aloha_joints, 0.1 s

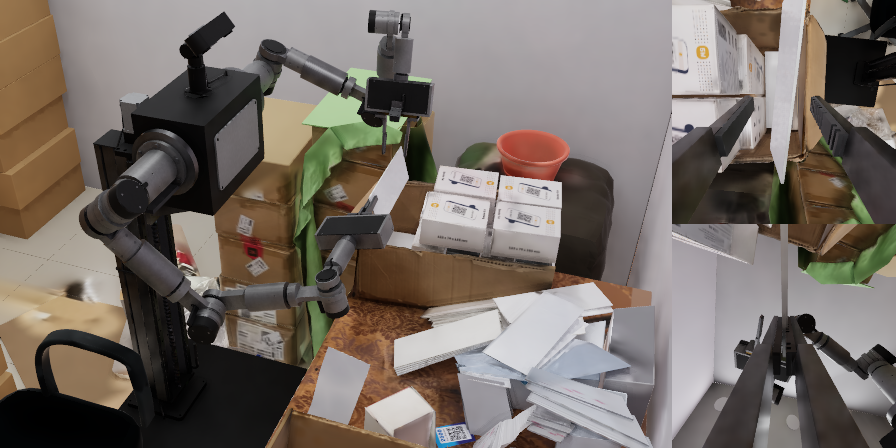R joints 129 -100 -95 -65 85 81 89, 401 76 294, 0 100 4, -96 1 -27, 3. L joints -159 -87 118 -102 -72 135 9, 408 226 353, 3 -27 -96, -100 -9 -1, 48. Camera 872 -1473 1331, -28 78 -56, 94 34 0
[-2.768, -1.512, 2.061, -1.774, -1.251, 2.352, 0.160, 0.52, 2.257, -1.750, -1.656, -1.127, 1.475, 1.408, 1.551, 0.04]

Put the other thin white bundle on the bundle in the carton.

[-2.772, -1.516, 2.063, -1.771, -1.248, 2.349, 0.158, 0.52, 2.338, -1.766, -1.647, -1.031, 1.475, 1.437, 1.686, 0.00]
